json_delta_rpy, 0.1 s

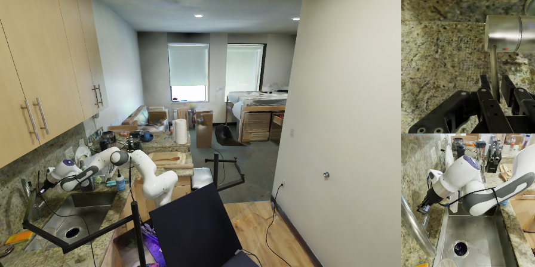R 667 609 295, 41 60 -69, -83 56 -1, 23. Camera -927 480 1156, 70 -62 -34, -66 -75 0

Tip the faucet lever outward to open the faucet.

{"arm": {"position": {"x": 4.2, "y": -3.1, "z": 0.2}}}
